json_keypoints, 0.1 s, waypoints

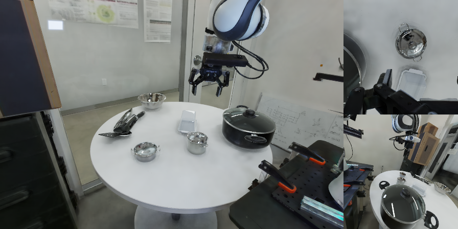R 488 80 274, 9 3 -100, 49 87 7, 86. Camera 38 551 499, 74 -51 -44, -56 -83 2
{"arm": {"points": [477.6, 76.7, 393.8, 462.2, 34.0, 270.7, 513.6, 126.2, 277.8]}}

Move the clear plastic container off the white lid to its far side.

{"arm": {"points": [513.5, 68.9, 371.9, 499.5, 22.9, 249.9, 555.2, 112.6, 255.5]}}
